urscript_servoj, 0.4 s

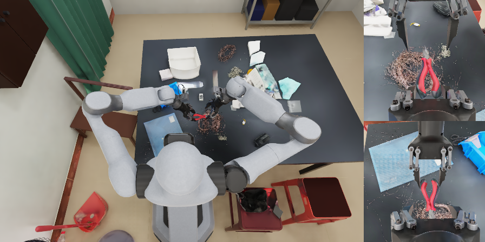R joints -129 -28 99 104 44 -37 -67, 433 -166 203, 4 43 -90, 100 -7 1, 75. L joints -49 -64 92 -97 -78 25 30, 436 -101 152, -4 -57 -82, -100 7 0, 50. Camera -142 -8 1231, 46 -1 -89, -4 -100 -1
servoj([-2.2499, -0.4893, 1.7347, 1.8212, 0.7757, -0.6440, -1.1727]) # right
rq_move(43) # right
servoj([-0.8631, -1.1126, 1.5991, -1.6945, -1.3586, 0.4346, 0.5199]) # left
rq_move(112) # left

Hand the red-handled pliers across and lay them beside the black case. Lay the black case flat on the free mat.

servoj([-2.3093, -0.5251, 1.7219, 1.8101, 0.7817, -0.6124, -1.1130]) # right
rq_move(103) # right
rq_move(226) # left
